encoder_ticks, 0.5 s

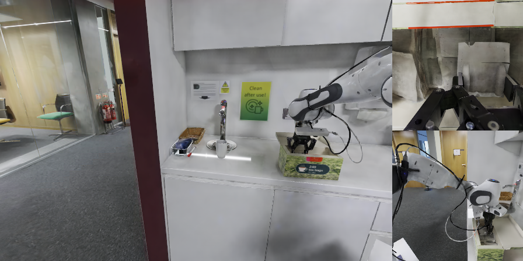R joints -29 17 -5 -104 2 122 14, 526 -349 85, 0 0 -100, 76 65 0, 55. Camera 143 636 535, 75 -58 -31, -62 -78 -2
1713,2246,1996,863,2071,3433,2209,55

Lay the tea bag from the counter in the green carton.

1713,2246,1996,863,2070,3432,2209,72
